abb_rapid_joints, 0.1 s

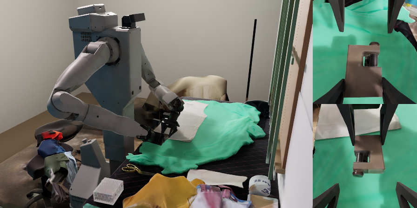R joints 2 -70 41 113 -31 -1 35, 354 -189 90, 14 82 -56, 98 -18 -2, 73. L joints 16 30 -52 -105 -2 27 56, 372 -99 83, -13 -75 -65, -99 16 1, 48. Camera 885 -1651 879, -33 88 -34, 94 35 0
T_ROB_R: MoveAbsJ [1.6,-70.5,40.8,112.7,-30.9,-0.5,35.0], vmax, fine, tool0;
T_ROB_R: g_MoveTo 73.4;
T_ROB_L: MoveAbsJ [16.0,29.9,-51.7,-104.7,-2.0,26.6,56.2], vmax, fine, tool0;
T_ROB_L: g_MoveTo 48.2;

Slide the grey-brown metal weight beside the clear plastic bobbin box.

T_ROB_R: MoveAbsJ [0.1,-65.6,41.2,112.7,-28.0,-4.2,34.9], vmax, fine, tool0;
T_ROB_R: g_MoveTo 75.0;
T_ROB_L: g_MoveTo 4.7;
